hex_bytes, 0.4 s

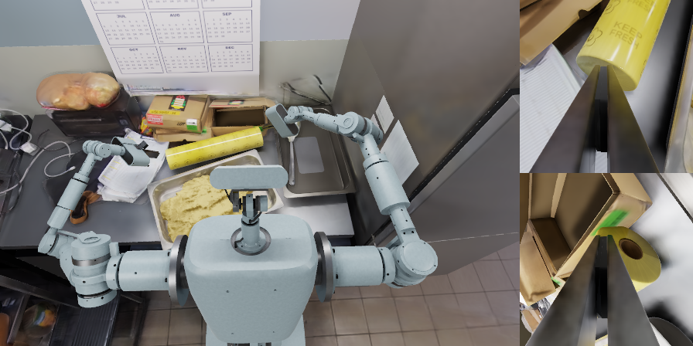R 35 1148 972, -53 74 40, 59 67 -46, 0. L -462 1135 795, 47 77 44, 68 0 -73, 0. Camera 1271, 1 85 53, 100 -1 0

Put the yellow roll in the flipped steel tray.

81E8A58B2821808806FFF7697858C07F680981BFFF
